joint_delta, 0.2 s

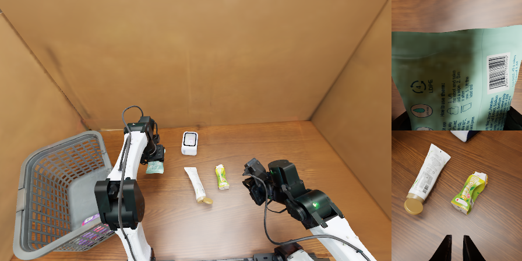R joints 19 50 53 -52 -12 -11, 232 -134 245, 57 40 -72, 58 -82 0, 11. L joints 0 111 104 -76 1 -2, 395 238 178, 13 -2 -99, 1 -100 2, 63. Camera -40 59 851, 67 -2 -74, -5 -100 -2

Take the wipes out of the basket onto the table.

R500500500500500500499 L468573484539518541496
